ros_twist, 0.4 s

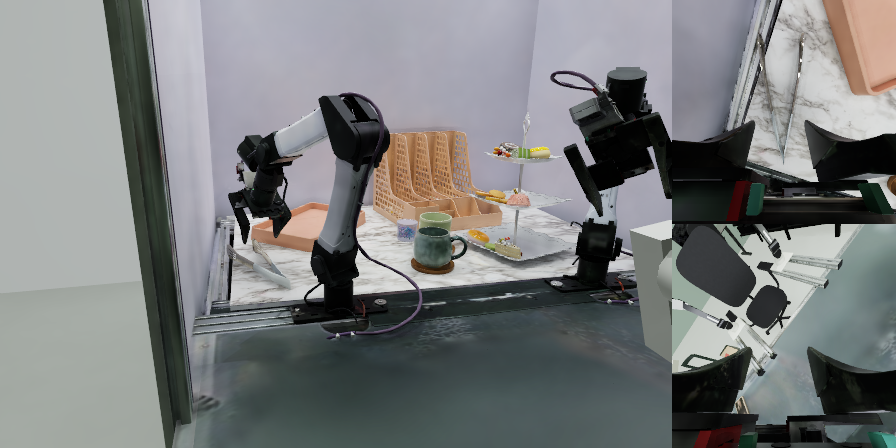R -282 -91 297, -76 56 -34, 65 61 -45, 88. L 256 452 96, 50 21 -84, 37 -93 -1, 79. Camera -875 492 478, 93 -19 -30, -20 -98 0

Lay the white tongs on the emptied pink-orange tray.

right_twist: {linear: {x: 0.000, y: 0.000, z: 0.000}, angular: {x: 0.00, y: 0.00, z: 0.00}}
right_gripper: {position: 0.088}
left_twist: {linear: {x: -0.002, y: -0.001, z: -0.001}, angular: {x: 0.00, y: 0.01, z: 0.00}}
left_gripper: {position: 0.080}
